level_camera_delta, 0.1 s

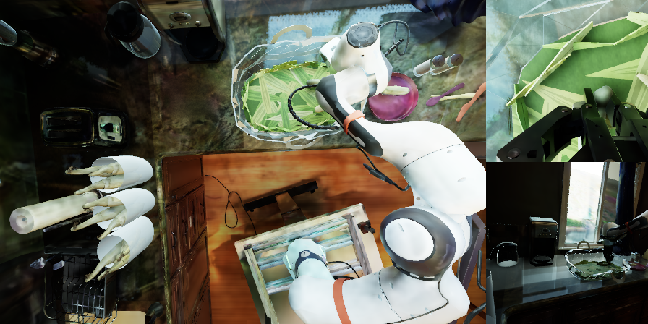R 298 846 259, 15 99 -3, -15 -1 -99, 15. Camera 1066, -7 100 -6, 100 7 0

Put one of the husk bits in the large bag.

R501493496500501499485
